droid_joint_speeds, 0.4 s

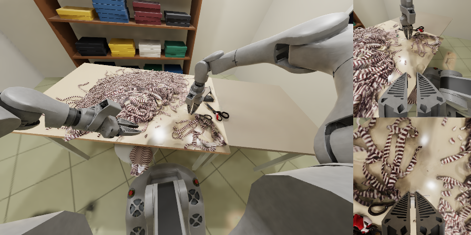R joints 53 -38 -134 -83 12 8 56, 542 -220 17, 1 0 -100, 70 71 1, 15. L joints 72 66 -20 -146 -42 60 -43, 359 123 125, 26 -59 -77, -91 -40 0, 29. Base. Head -10 51. Camera 47 13 592, 61 -16 -77, -15 -98 9

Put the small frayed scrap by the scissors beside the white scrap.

[0.02, -0.02, 0.00, -0.02, 0.00, 0.01, 0.01, 0.89, 0.00, 0.00, 0.00, 0.00, 0.00, 0.00, 0.00, 0.75, 0.000, 0.000, 0.002, 0.00, 0.00]
